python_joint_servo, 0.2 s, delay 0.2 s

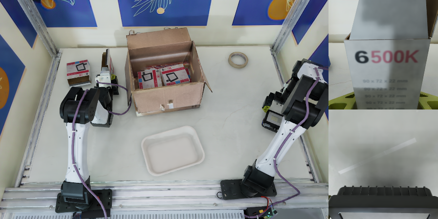R joints -34 124 95 -77 0 -1, 288 -500 40, -23 15 -96, -53 -85 -1, 90. L joints -10 140 58 80 -10 0, 553 241 46, 100 1 -5, 1 -100 0, 37. Camera -175 18 942, 51 -3 -86, -7 -100 -1
right.servo_j([-0.586, 2.165, 1.665, -1.336, 0.003, -0.022])
right.gripper.move(0.090)
left.servo_j([-0.172, 2.451, 1.010, 1.395, -0.179, -0.002])
left.gripper.move(0.037)

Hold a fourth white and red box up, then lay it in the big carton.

right.servo_j([-0.474, 1.994, 1.668, -1.441, -0.051, 0.018])
right.gripper.move(0.071)
left.servo_j([-0.122, 2.195, 0.889, 1.137, -0.196, -0.035])
left.gripper.move(0.026)
